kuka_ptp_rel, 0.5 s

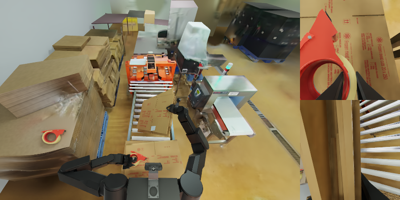R joints -68 29 38 -89 -83 -49 68, 601 -170 1290, 59 53 -61, 5 -78 -63, 29. L joints 44 -67 -78 132 51 -22 -40, 207 137 1043, 1 -62 -79, -100 0 -2, 21. Camera -73 45 2155, 67 -4 -74, -2 -100 3

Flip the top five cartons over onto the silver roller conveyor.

R: PTP_REL {A1 -14.90, A2 -5.62, A3 13.95, A4 12.48, A5 6.61, A6 2.18, A7 7.07}
R: GRIP(0.0)
L: PTP_REL {A1 -3.87, A2 2.05, A3 -1.84, A4 -4.64, A5 -6.42, A6 -0.06, A7 4.47}
L: GRIP(0.0)
